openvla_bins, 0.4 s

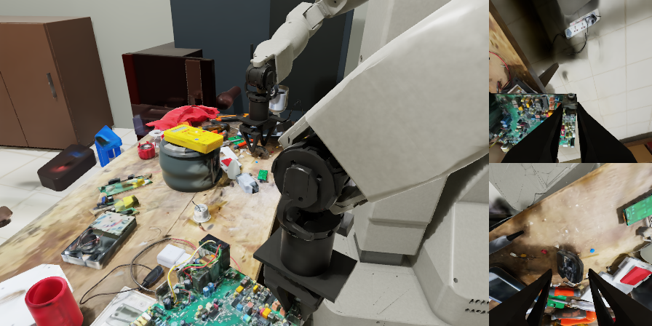R 40 -54 943, -1 87 49, -65 37 -66, 58. L 70 189 405, 0 88 48, 80 29 -53, 22. Camera 451, 0 -87 -49

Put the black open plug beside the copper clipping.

129 136 135 128 129 128 146 128 128 128 128 128 128 0
